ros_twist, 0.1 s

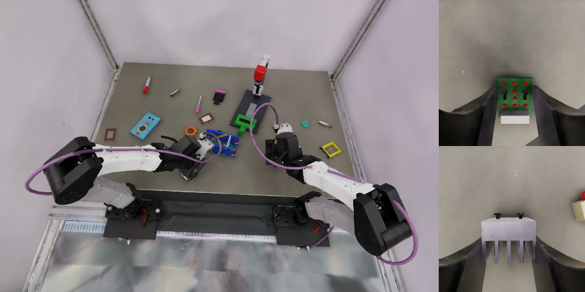R 239 -219 39, 70 10 -71, 14 -99 0, 49. L 169 109 17, 36 -34 -87, -69 -72 0, 43. Camera -192 -1 869, 49 1 -87, 4 -100 2

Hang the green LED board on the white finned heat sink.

right_twist: {linear: {x: -0.003, y: 0.021, z: 0.063}, angular: {x: -0.01, y: 0.02, z: 0.12}}
right_gripper: {position: 0.035}
left_twist: {linear: {x: -0.008, y: 0.009, z: 0.097}, angular: {x: 0.01, y: 0.16, z: 0.09}}
left_gripper: {position: 0.030}
